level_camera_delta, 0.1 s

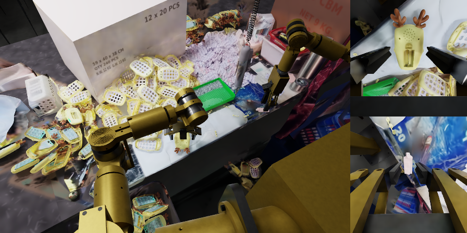R 441 891 704, 0 100 0, -2 0 100, 35. L 33 905 526, 0 98 18, -100 1 -1, 83. Camera 927, 0 81 58, 100 0 0

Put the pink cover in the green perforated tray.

R498506499500499501501 L500500500500500500501
